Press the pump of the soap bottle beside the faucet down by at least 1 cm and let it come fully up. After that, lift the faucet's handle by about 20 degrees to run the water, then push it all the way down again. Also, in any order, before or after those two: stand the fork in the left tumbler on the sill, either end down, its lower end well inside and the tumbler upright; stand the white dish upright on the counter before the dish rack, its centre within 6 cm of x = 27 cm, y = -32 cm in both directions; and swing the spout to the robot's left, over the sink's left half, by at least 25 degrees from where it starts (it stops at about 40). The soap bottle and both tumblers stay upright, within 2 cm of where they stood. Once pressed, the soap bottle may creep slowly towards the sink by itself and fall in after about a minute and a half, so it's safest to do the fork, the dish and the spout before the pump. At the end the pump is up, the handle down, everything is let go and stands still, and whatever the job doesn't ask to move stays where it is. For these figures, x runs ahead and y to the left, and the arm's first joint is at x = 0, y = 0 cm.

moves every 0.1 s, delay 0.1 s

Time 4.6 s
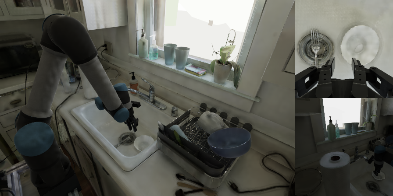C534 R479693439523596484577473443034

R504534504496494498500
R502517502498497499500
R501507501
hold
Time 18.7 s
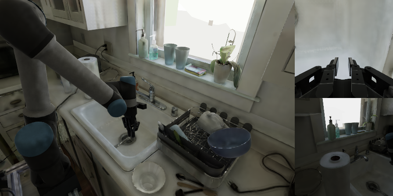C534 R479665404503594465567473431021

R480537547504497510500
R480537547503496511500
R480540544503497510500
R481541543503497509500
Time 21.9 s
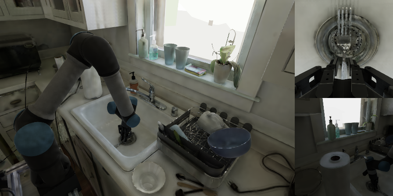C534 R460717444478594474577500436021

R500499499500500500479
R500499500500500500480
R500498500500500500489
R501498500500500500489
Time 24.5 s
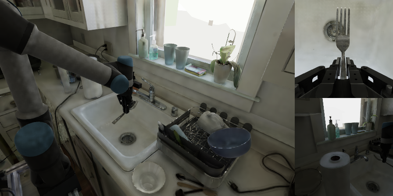C534 R471641433498600496576499435011

R508437497510501491490
R510436500510501491490
R513437505510501490490
R515437509510501490490
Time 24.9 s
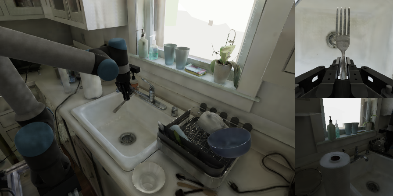C534 R474618433509599508575498434011

R519440515511501490490
R521441519511501490490
R525446525511501490490
R526448529511501490490
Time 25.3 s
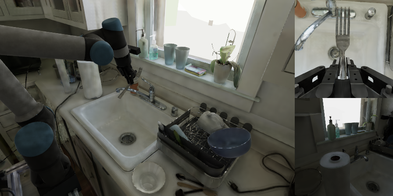C534 R481597440522595521574498432011

R528452535511501490490
R529455539511501490490
R531459542510501490490
R531461543510501491490
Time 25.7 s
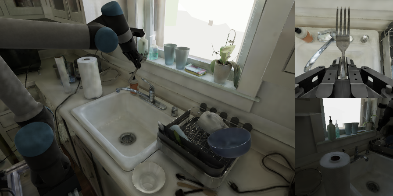C534 R491580453534588534572498431011

R531462543510501491490
R531463543511501491490
R532463544510501490490
R531463544510501490490
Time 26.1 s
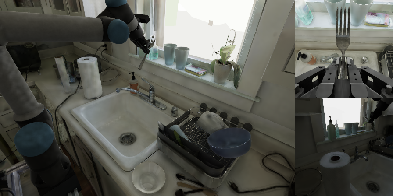C534 R501568466543579543571499430011

R531462544510501491490
R531463543510500491490
R530465541509500491490
R527468539509501491490
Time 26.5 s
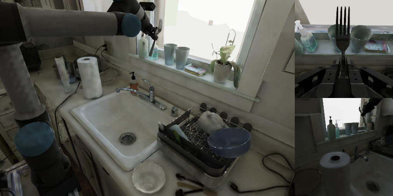C534 R514552484554566553571499429011

R520476530507501494490
R515483522505501496490
R508493511
R504498506
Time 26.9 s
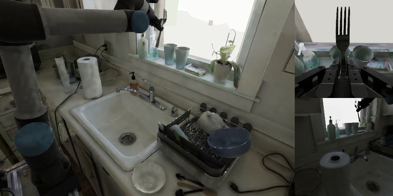C534 R519545492558559556570500428011

R501501502
R501501502
R501501502
R500501501
hold
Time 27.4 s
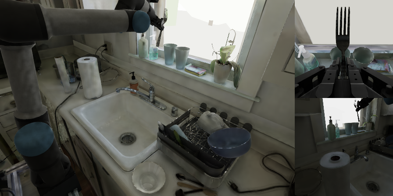C534 R520544493558559556570500428011

hold
R507499508
R514498517
R524496529501499499490
R529496536
R533495540
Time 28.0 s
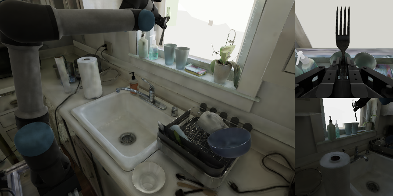C534 R527543501558557558570500429011

R533496541501500499490
R531502538
R530509536
R518525522
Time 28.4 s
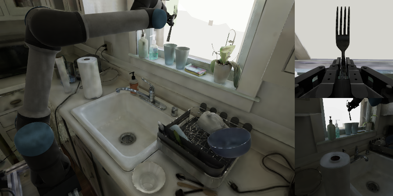C534 R539543516559556558570500429011

R508538510
R499546500
R499544499
R498541499
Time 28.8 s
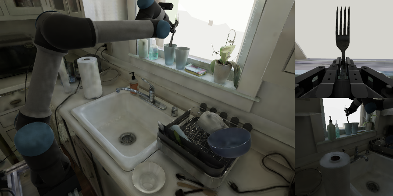C534 R541557518559556558570500429011

R499539499
R499534499
R499531498
R499526498
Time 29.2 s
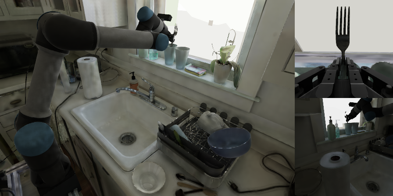C534 R540569518559556558570500429011

R499524499
R500515499
R500508499
R500503499
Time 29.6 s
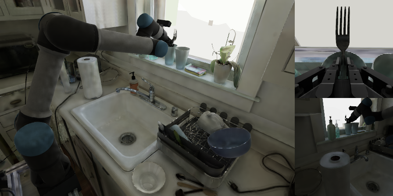C534 R540575518559556558570500429011

R500503499
hold
hold
R501500499501500499514
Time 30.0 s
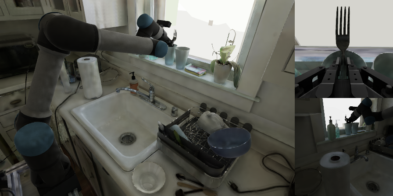C534 R540575518559556558570500429011

R501500499501500499512
R500499499500500500512
hold
R492492492
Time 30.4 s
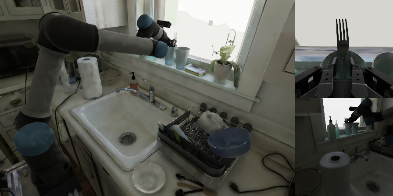C534 R540576517559556558570500429023

R485484486
R473476477
R467472473499500501500
R453483480495500505500
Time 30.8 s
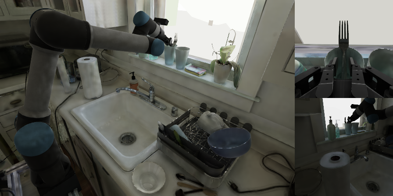C534 R533571512559556558570500429023

R445495491491500509500
R440514506488500512500
R441521513487500514500
R441527519486500515500
